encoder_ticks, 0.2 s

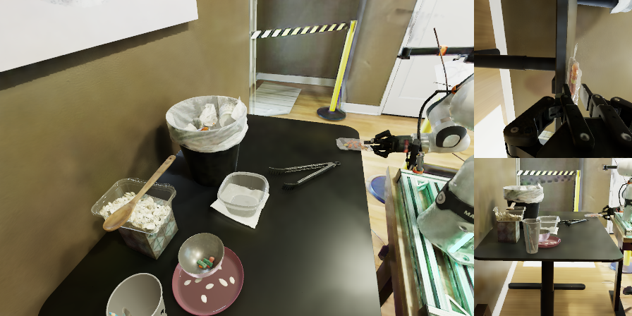R joints -115 63 16 -104 61 109 -71, 169 -493 16, 98 7 -21, 21 0 98, 22. Camera 345 556 642, 33 -73 -60, -92 -38 -4
742,2769,2233,861,2745,3292,1242,22

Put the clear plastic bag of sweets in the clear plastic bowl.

740,2774,2239,854,2760,3310,1224,0
